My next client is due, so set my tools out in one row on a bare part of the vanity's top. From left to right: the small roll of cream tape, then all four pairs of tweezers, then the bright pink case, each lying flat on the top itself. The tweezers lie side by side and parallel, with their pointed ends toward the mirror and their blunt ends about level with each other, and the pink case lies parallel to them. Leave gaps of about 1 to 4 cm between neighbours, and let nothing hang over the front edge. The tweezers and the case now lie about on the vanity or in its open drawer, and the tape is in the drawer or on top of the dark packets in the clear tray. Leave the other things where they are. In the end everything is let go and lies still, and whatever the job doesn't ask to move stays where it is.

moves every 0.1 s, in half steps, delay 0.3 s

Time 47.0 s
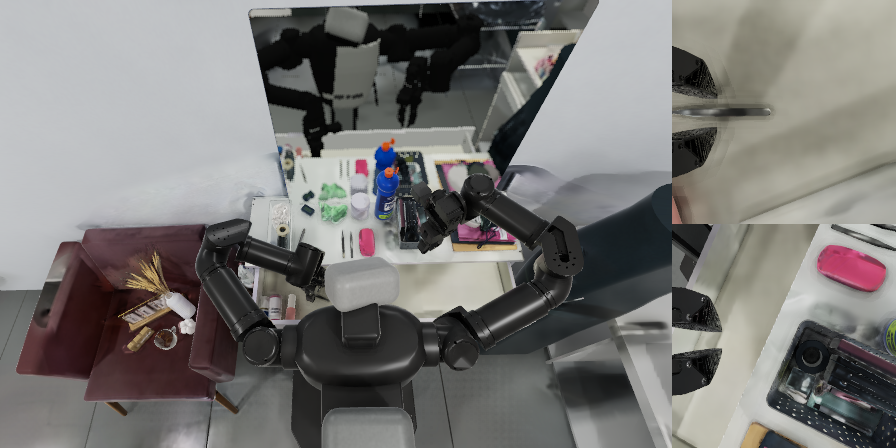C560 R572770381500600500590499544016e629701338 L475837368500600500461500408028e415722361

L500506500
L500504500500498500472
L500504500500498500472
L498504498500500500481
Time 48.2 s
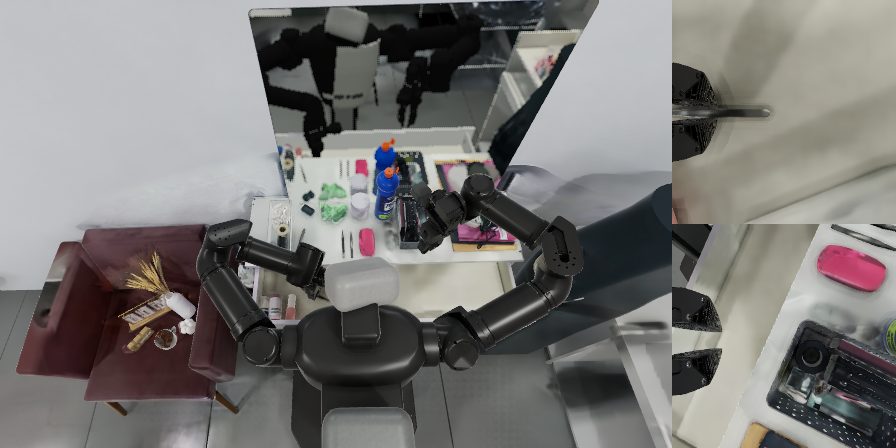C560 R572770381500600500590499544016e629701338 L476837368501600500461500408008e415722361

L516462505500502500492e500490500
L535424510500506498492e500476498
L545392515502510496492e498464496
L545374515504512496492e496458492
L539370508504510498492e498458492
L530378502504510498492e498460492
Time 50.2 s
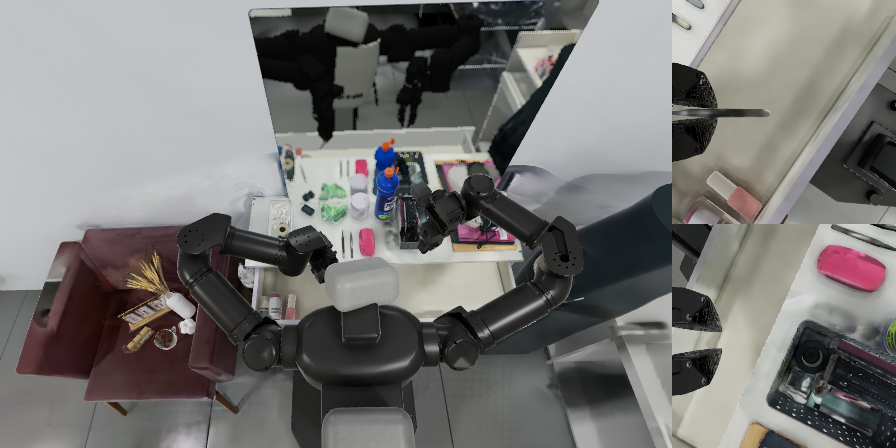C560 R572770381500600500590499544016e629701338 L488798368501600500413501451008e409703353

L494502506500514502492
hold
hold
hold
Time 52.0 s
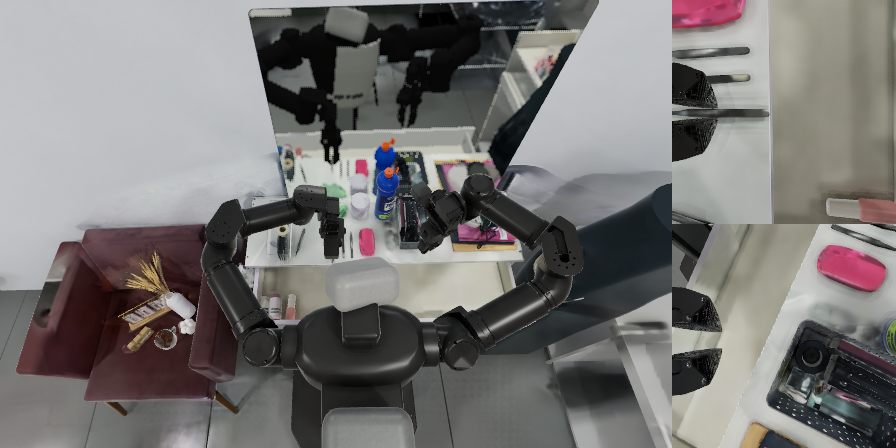C560 R572770381500600500590499544016e629701338 L494801402499600501400499499008e421716364

hold
hold
hold
hold
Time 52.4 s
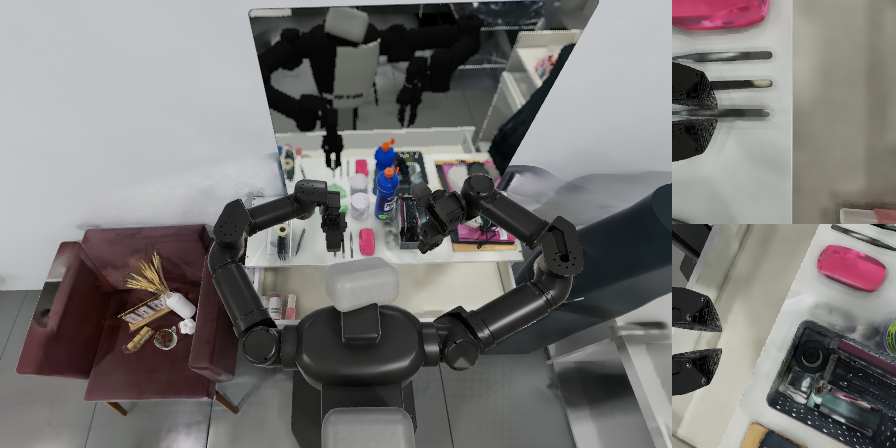C560 R572770381500600500590499544016e629701338 L495802407500600500400500498009e425720366

L500502498
L498506496
L498510496
L496506498500500500514
L496502498500500500509
L498498500500500500507
L498496500
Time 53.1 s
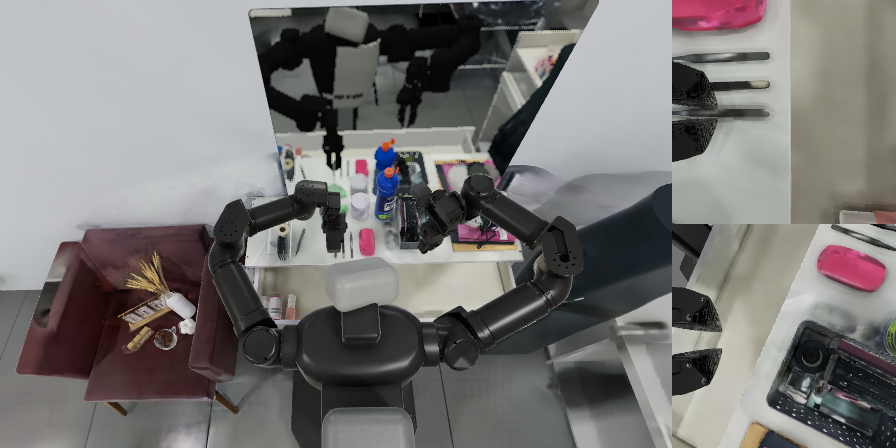C560 R572770381500600500590499544016e629701338 L496803407500600500400500499009e425721366

L498490500
L498484502
L498482502500500500511
L498482502500498500511
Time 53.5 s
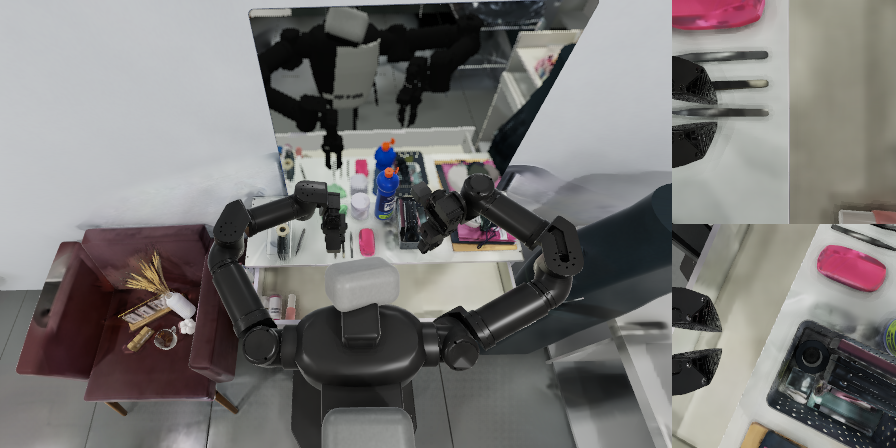C560 R572770381500600500590499544016e629701338 L495803406500600500400500499017e424720366

L496488502500498500508
L496494502
hold
hold
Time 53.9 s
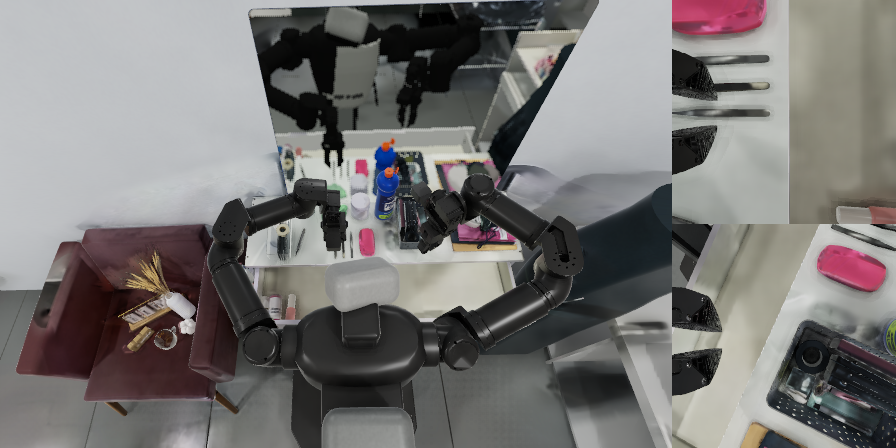C560 R572770381500600500590499544016e629701338 L495800406500600499400500499025e424719366

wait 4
L500500500500500500492
L500500500500500500492
L500500500500500500494
hold
hold
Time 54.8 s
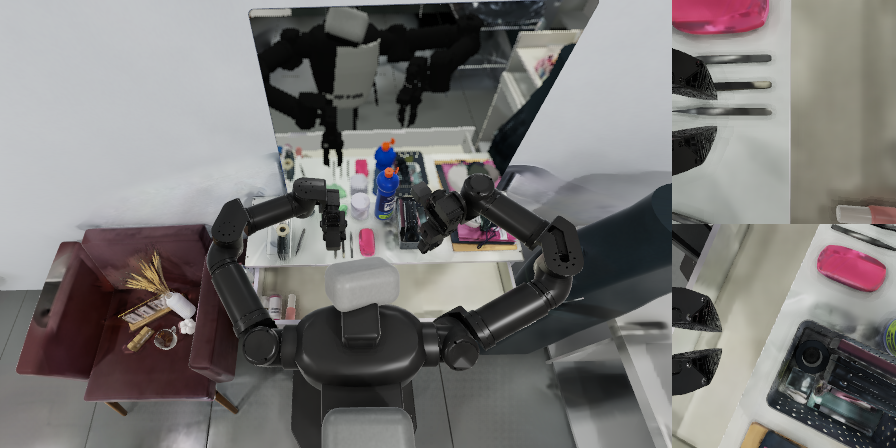C560 R572770381500600500590499544016e629701338 L495799407500600499400500498024e424719365

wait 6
L496500504502502502500e500500500
L483498513502508502500e498504500
L464496526502512502500e494508498
L442496538502514504500e492510496
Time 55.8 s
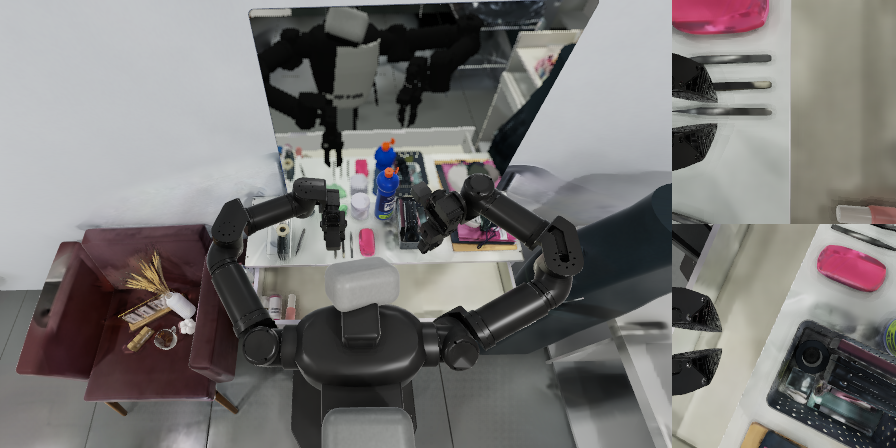C560 R572770381500600500590499544016e629701338 L495799407500600499400500498020e424719365

L426498539502518506500e490512497
L416498537502518506500e490514495
L412500531500516506500e490514495
L415502525498514506500e492512496
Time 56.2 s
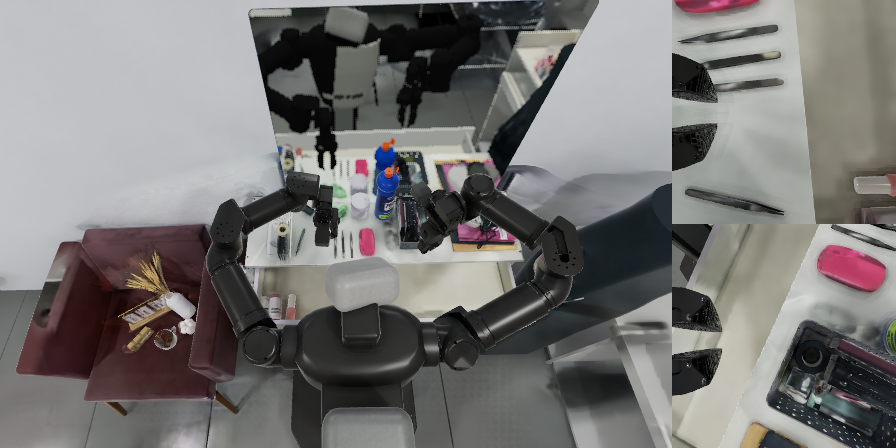C560 R572770381500600500590499544016e629701338 L486798411498600501401497510020e423720365

L431504516498510506500e494510498
L457504511500504504500e496508498
L482502505e498504498
L496502500
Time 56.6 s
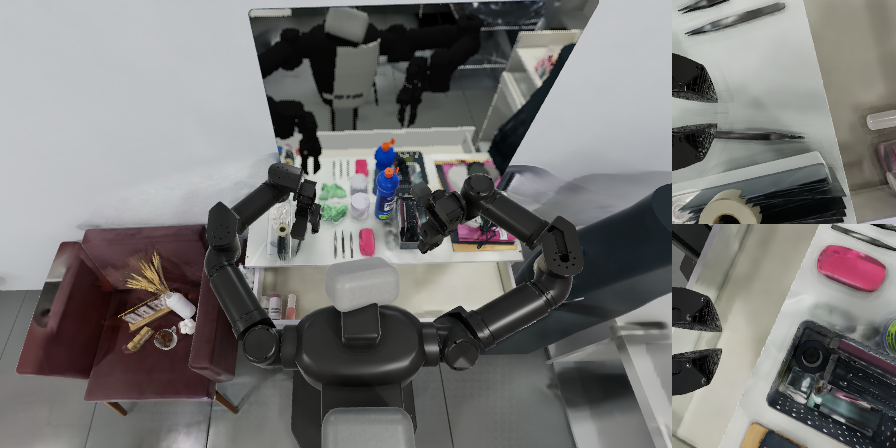C560 R572770381500600500590499544016e629701338 L469798417493600502403493523020e421722364

hold
hold
hold
hold
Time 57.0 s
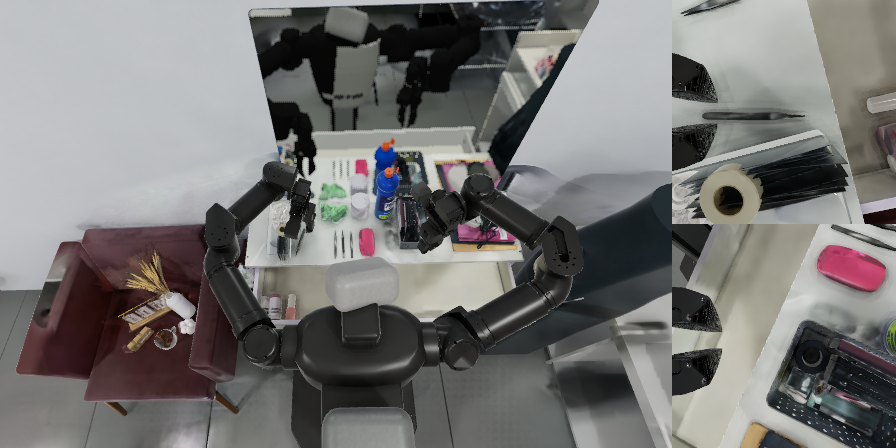C560 R572770381500600500590499544016e629701338 L465799418492600502403492524020e420723364

L498504500
L496508500
L498510498
L498510498
L500508500
L500508500
L500508500
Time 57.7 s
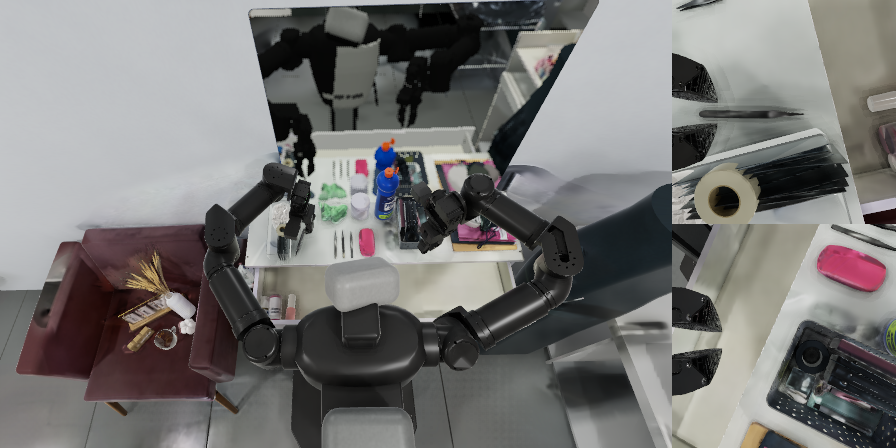C560 R572770381500600500590499544016e629701338 L465800417492600502403491524020e420724364

L500510500
L500510500
L500508500
L500508500
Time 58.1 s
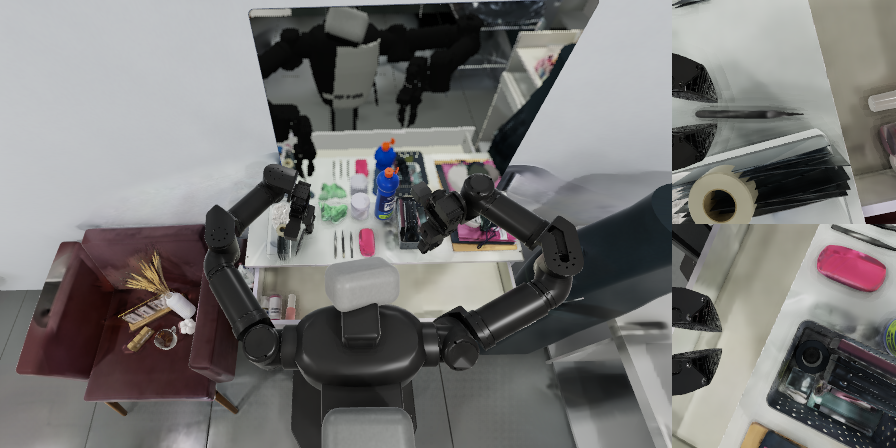C560 R572770381500600500590499544016e629701338 L465802417492600502403491524020e420725364

L500508500
L500506500
L500504500500498500480
L500504500500498500480
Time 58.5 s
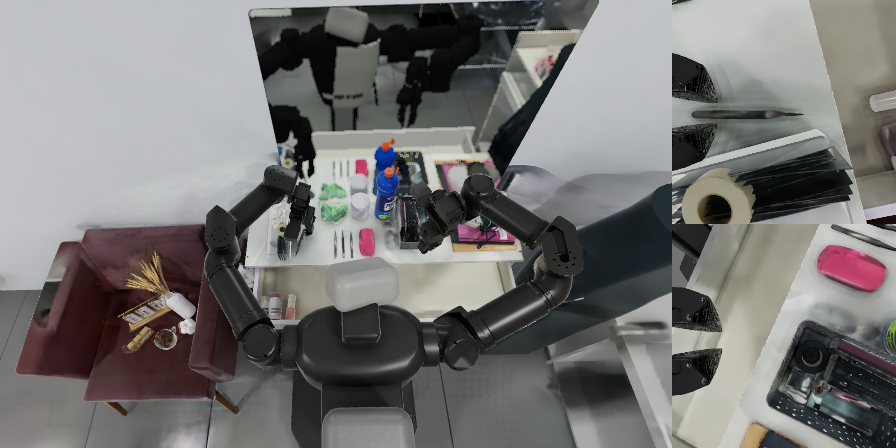C560 R572770381500600500590499544016e629701338 L465803417492600502403491524020e420726364

L500504498498500500488
L500502498498500500492
L500502498500500502492
L500502498500500502492
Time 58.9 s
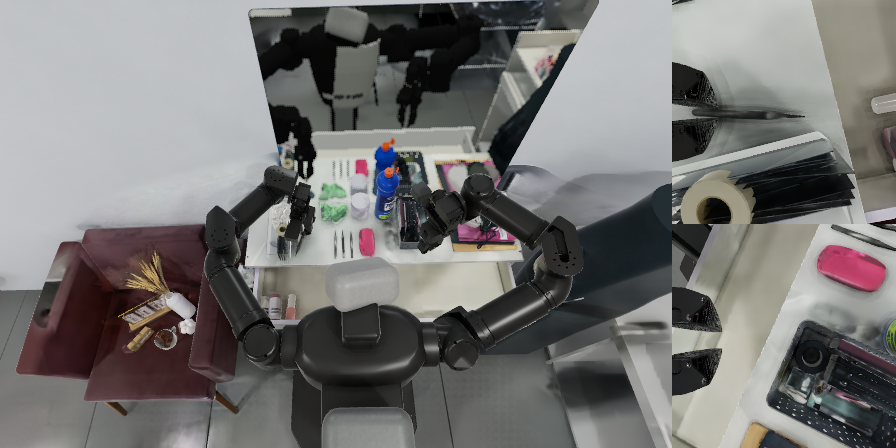C560 R572770381500600500590499544016e629701338 L465803418492600502403492523009e420726364

hold
hold
hold
hold
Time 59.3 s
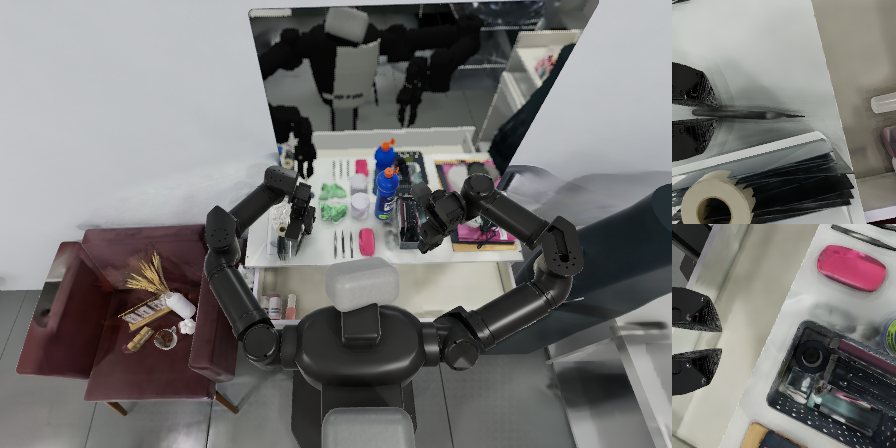C560 R572770381500600500590499544016e629701338 L465803418491600502403491523009e420725364

L518494495500506498492e504488502
L561476482502518494492e514458507
L604456458503530490492e526418506
L610448433502534492492e532388500
L577458417498530496492e531382490
L537474420496522500492e527396480
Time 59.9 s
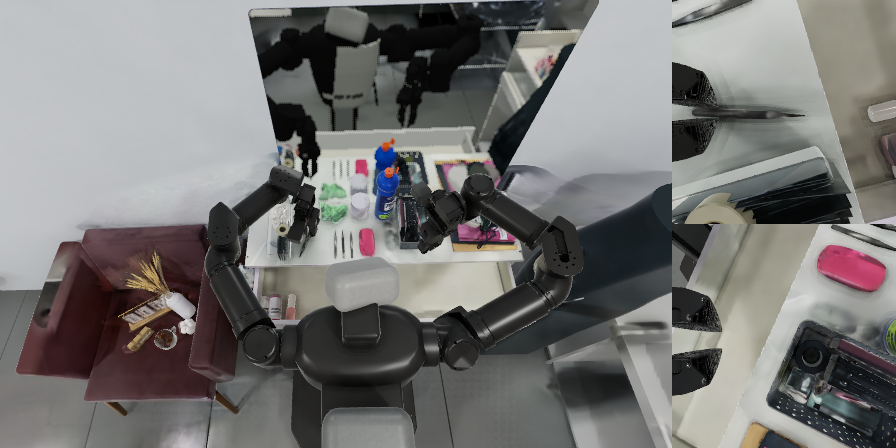C560 R572770381500600500590499544016e629701338 L473802414496600502405495530009e422720364

L509486447498514502492e517428483
L499492480500506504492e507468492
L498496500
L502496502
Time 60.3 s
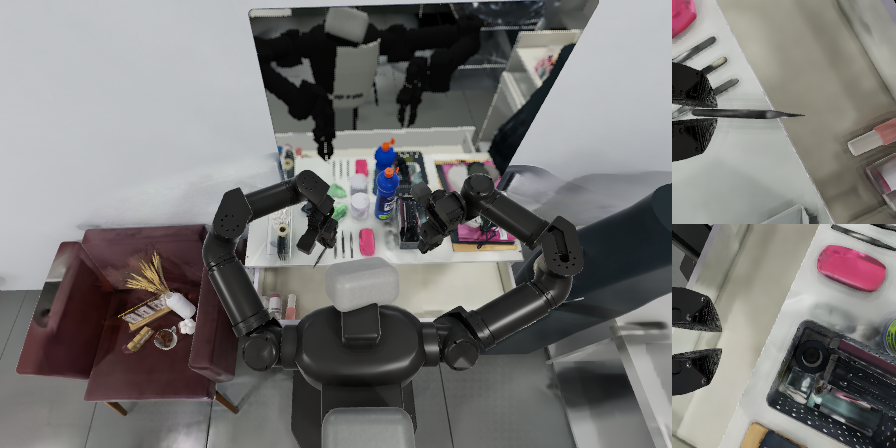C560 R572770381500600500590499544016e629701338 L488795398501600499412501547009e427701363

L502496502
L502496502
L504496502
L502496502
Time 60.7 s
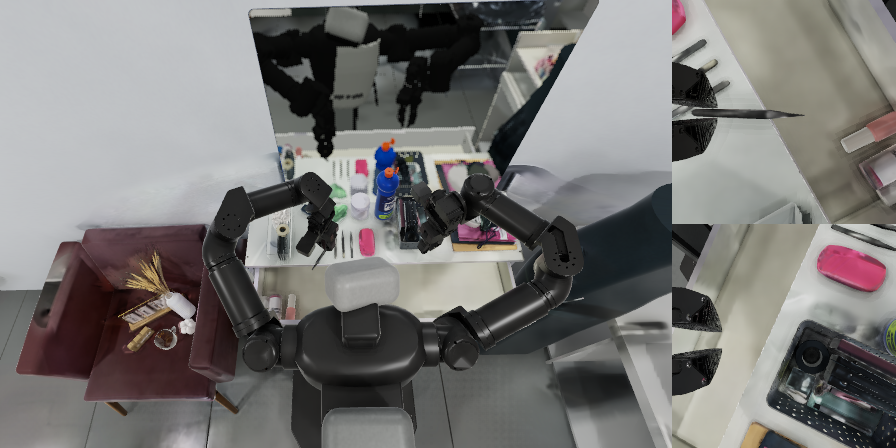C560 R572770381500600500590499544016e629701338 L487795397499600500413500549008e428698362

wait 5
L500500500500542500492
L500500500500586500492
L510500499498598498492
L518498497498598496492
L520496495496606494492
L508490496500624498492
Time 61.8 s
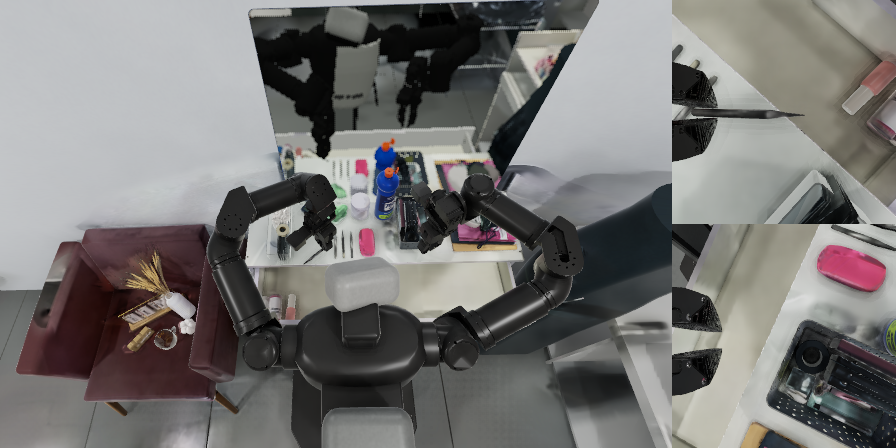C560 R572770381500600500590499544016e629701338 L485795398497600501438498578008e430702364

L502486496500646502492e457412453
L493480486498670506492e451404445
L476484463497686516492e446416443
L453492445496692526492e447440449
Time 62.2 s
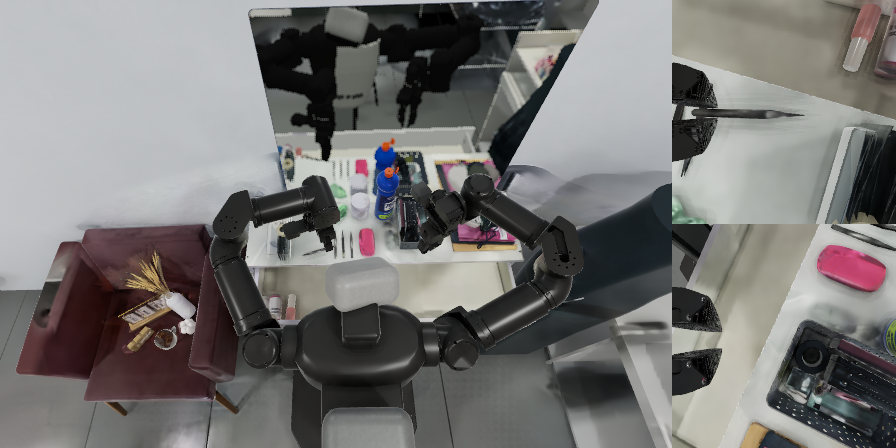C560 R572770381500600500590499544016e629701338 L489797400504600503475499597008e429706365

L436502440498686532492e454464461
L431510450500676530492e468484476
L434512464502666526492e487494491
L441510480503658520492e506500504
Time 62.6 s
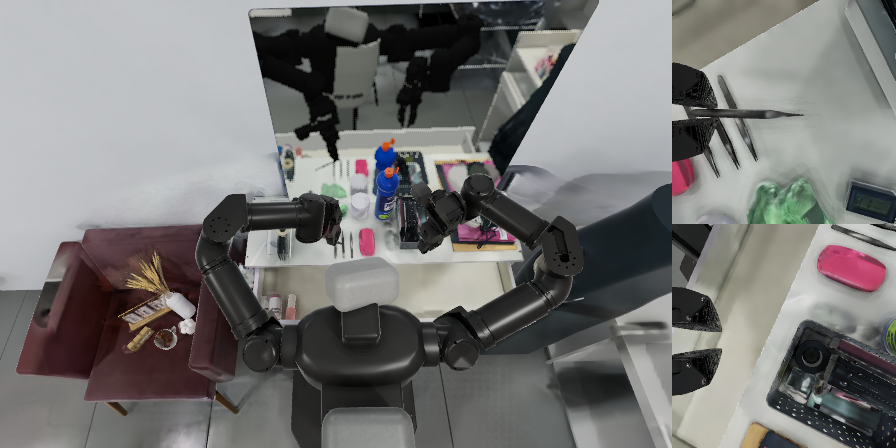C560 R572770381500600500590499544016e629701338 L496793402511599504550491586008e424697360

L447510489503612516492
L455508493501568514492
L478508497498520506492
L494504500
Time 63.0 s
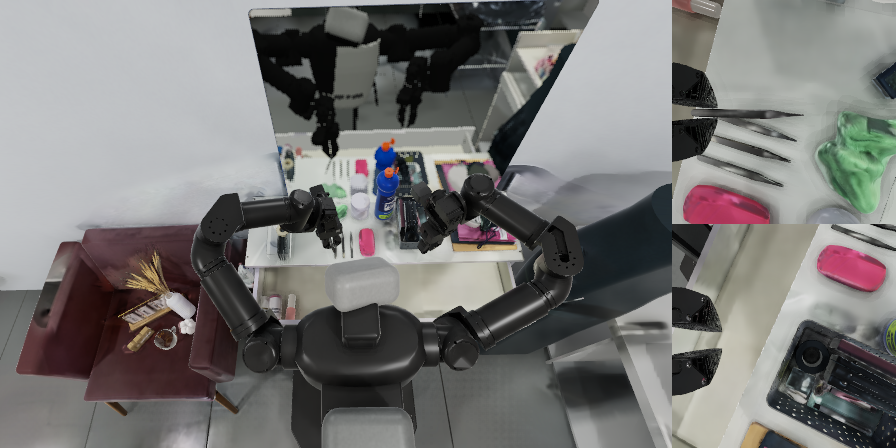C560 R572770381500600500590499544016e629701338 L492793398504600501598496521008e421696358

L498502500
hold
hold
hold
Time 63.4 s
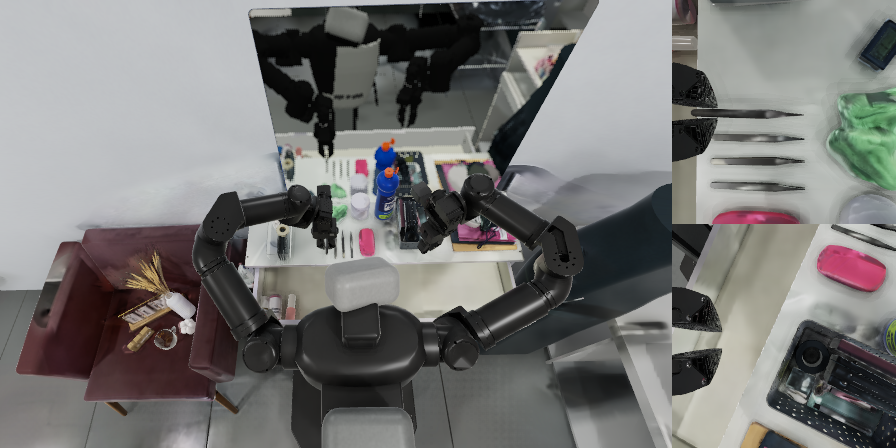C560 R572770381500600500590499544016e629701338 L488794397500600500600500502008e422696358

hold
L500506500e504496500
L506518500500502496492e516484501
L510526497500502492492e528468498
L500530500500502494492e536460496
L490528503500500494492e538458494
L484522507502498496492e534462492
L482510507e522472493
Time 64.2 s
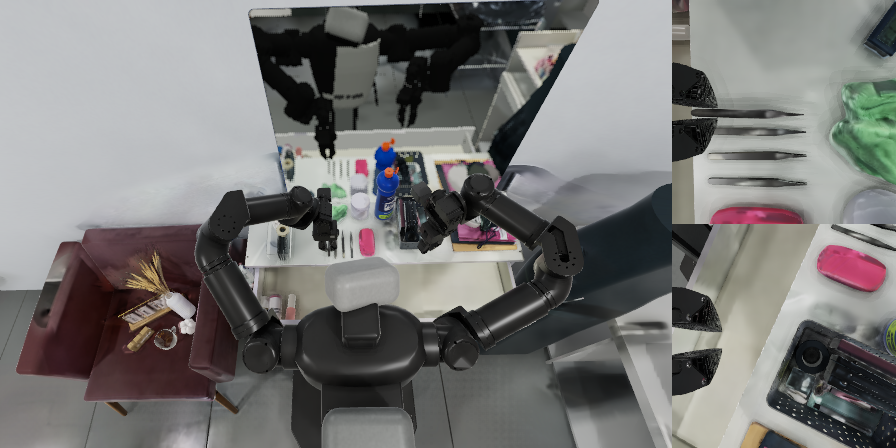C560 R572770381500600500590499544016e629701338 L490798397505600500600495501008e426693358

L488504503e510488495
hold
hold
hold
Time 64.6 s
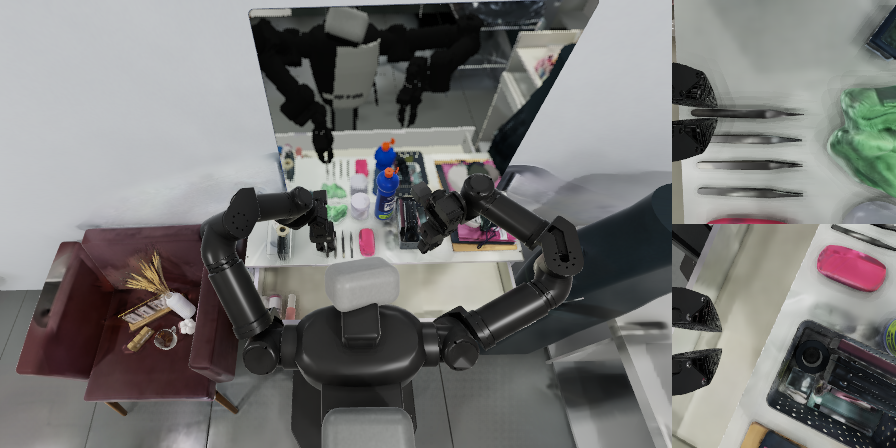C560 R572770381500600500590499544016e629701338 L488802398508600501600492502008e431687357

hold
L502504498
L502510498
L500508498500500498514
L500504498500500498509
L500498500500498500507e514488497
L498496500e516484495
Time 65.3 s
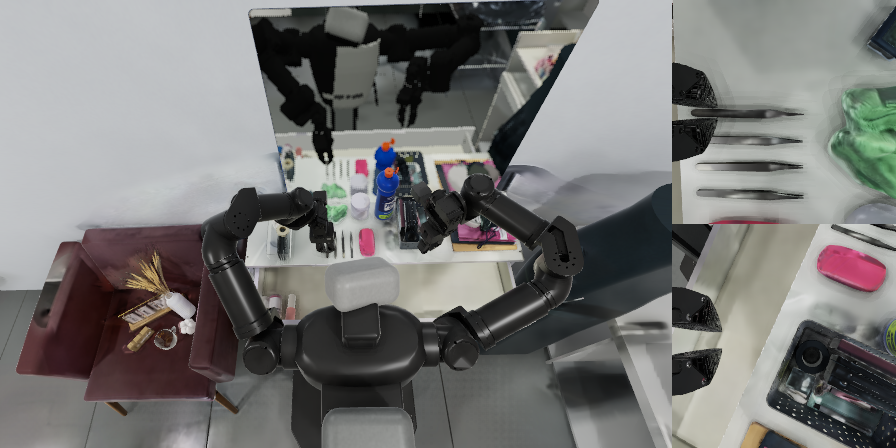C560 R572770381500600500590499544016e629701338 L488803398508600501600492501009e432686357

L496490502
L498486500
L500484500
L500482502
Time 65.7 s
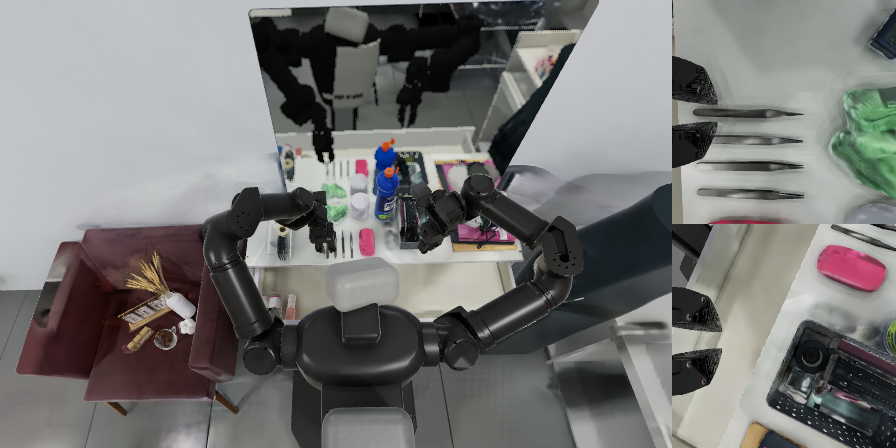C560 R572770381500600500590499544016e629701338 L488802397509600501600491502016e433685357

L500480502500500500540
L500476504500500498540
L500484504500500498540
L500494504502500500526e506492496
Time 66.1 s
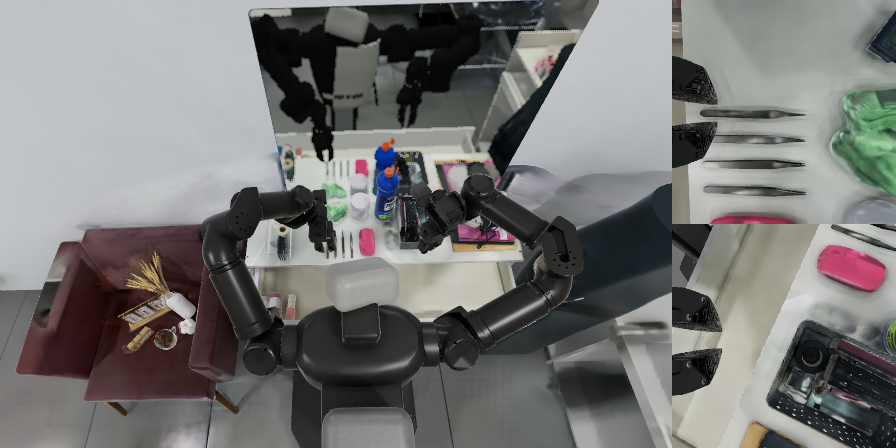C560 R572770381500600500590499544016e629701338 L488800397508600500600492502021e433683356

L500498502500500500514e508494498
L500500500500500500506
hold
hold
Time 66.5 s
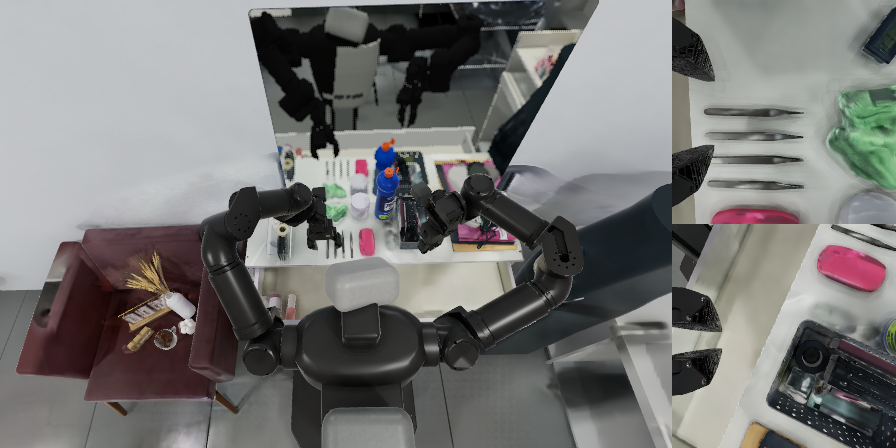C560 R572770381500600500590499544016e629701338 L488797397509600500600491501066e433682355

hold
hold
L463476518500490506500e491490489
L387418549499468514500e470470462
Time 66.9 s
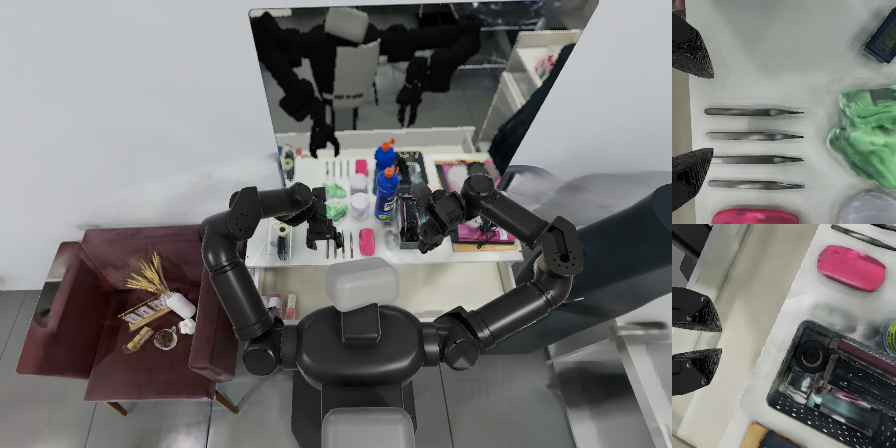C560 R572770381500600500590499544016e629701338 L488797397509600500600491501069e433681354

L338368568501452514500e450458441
L363382556504460508500e457466447
L435442526502482502500e480486475
L484486505
hold
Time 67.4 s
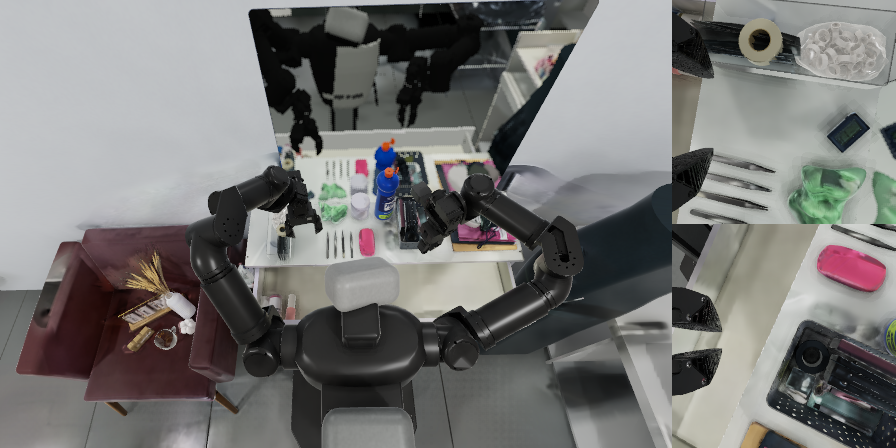C560 R572770381500600500590499544016e629701338 L466780405501600500597499523069e428676348

hold
hold
L500502500500460500500
L500502500500420500500
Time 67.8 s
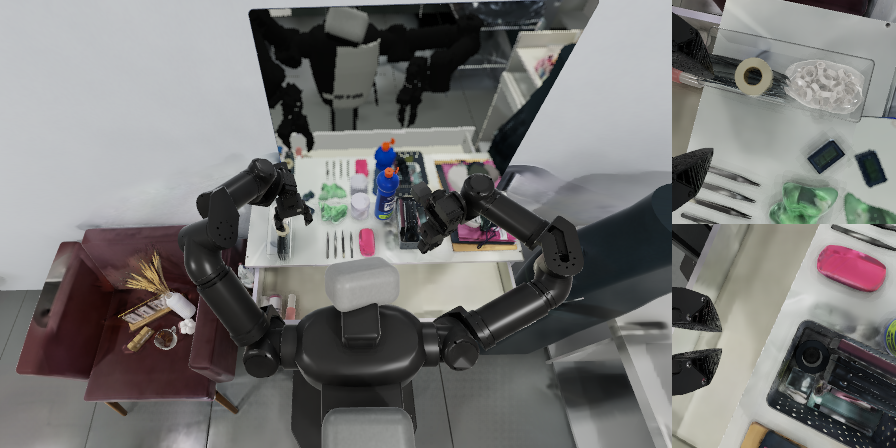C560 R572770381500600500590499544016e629701338 L461775407500600500596500528069e426674345

L494500494498410504500
L494500494498410504500
L494500494500410504500
L496500496500408504500
L496500496500408502500e526492500
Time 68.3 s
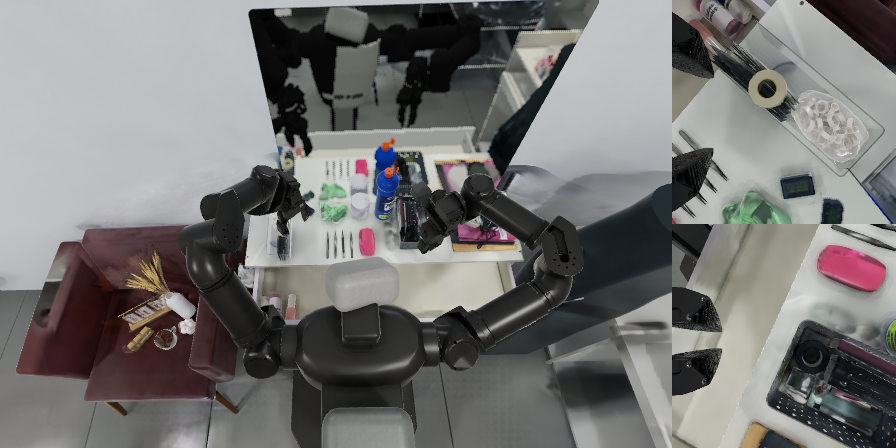C560 R572770381500600500590499544016e629701338 L462776408501600500567499575069e430669341

L498498498500410502500e517502509
L506498498500410500500
L506498502500412502500
L502498504500412502500
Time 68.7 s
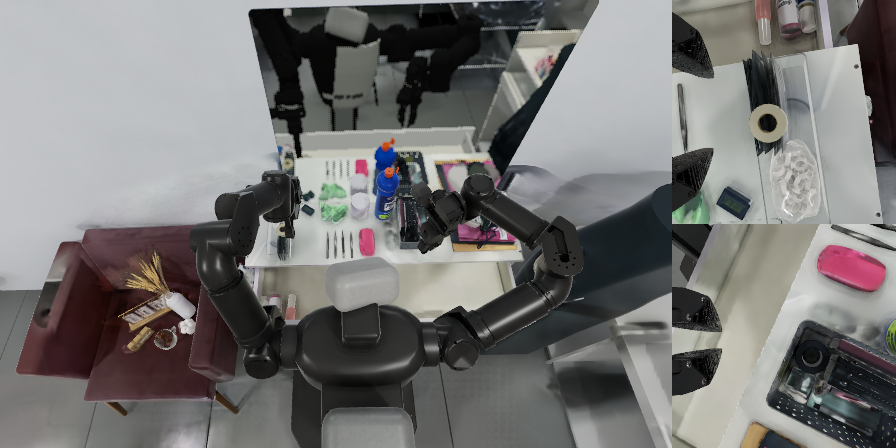C560 R572770381500600500590499544016e629701338 L460776407500600500502500600069e438665339

L498498506500410502500e512524531
L494498506500448502500e493520522
L504500504500488498500
L504500502
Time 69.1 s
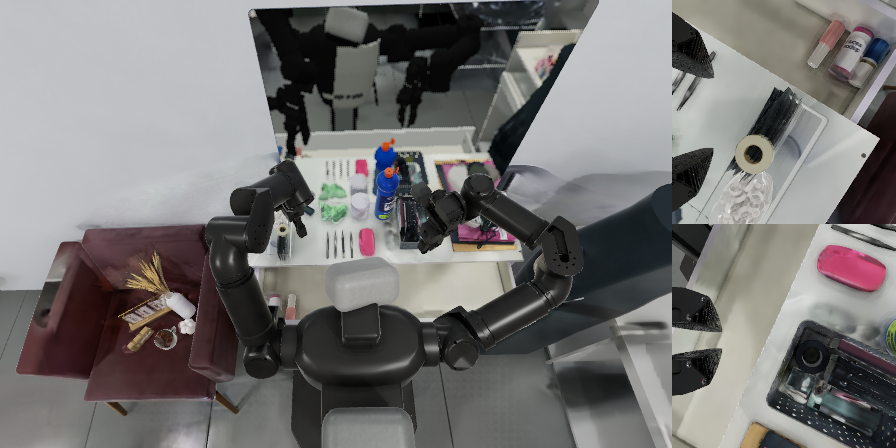C560 R572770381500600500590499544016e629701338 L461776406500600500438500579069e445666343

hold
hold
hold
L487508511502490500500e487510509
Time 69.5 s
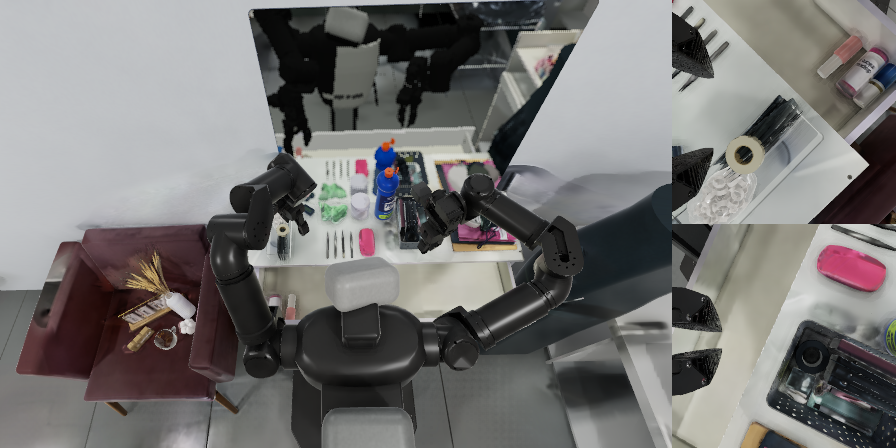C560 R572770381500600500590499544016e629701338 L461776407500600500428500569069e443669346

L450528527502470498500e459534525
L418546531500456498500e438554536
L421544519496462500500e446550529
L462522504496482500500e475526516
L494504502
hold
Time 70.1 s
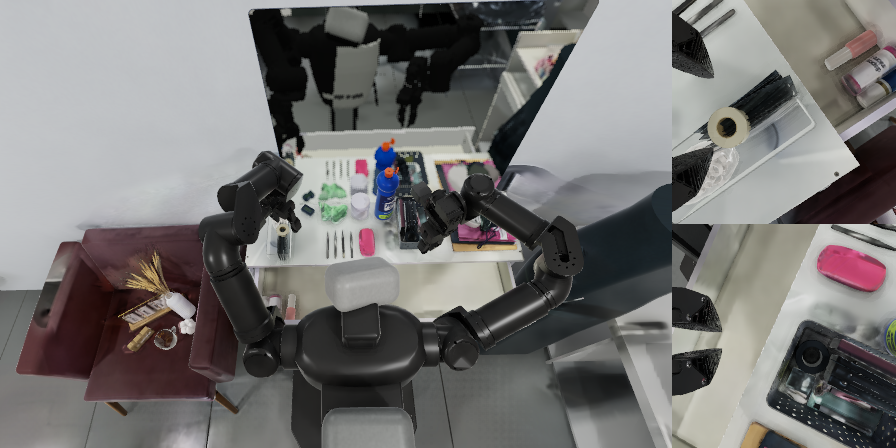C560 R572770381500600500590499544016e629701338 L450781411500600501415500553069e437674349

hold
hold
hold
L500508500
